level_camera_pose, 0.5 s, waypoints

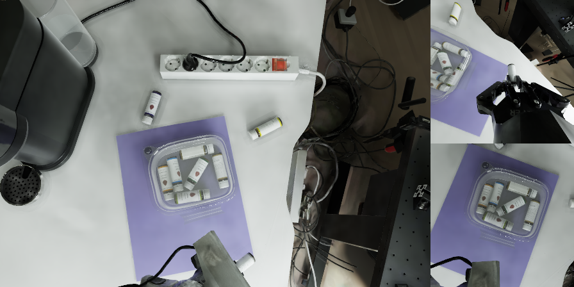R 36 728 -114, 43 88 17, 55 -11 -83, 23. Camera 798, 0 98 20, 100 0 0
R509682222543588517555489417023

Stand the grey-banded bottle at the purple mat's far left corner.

R488675222501597476572482433000
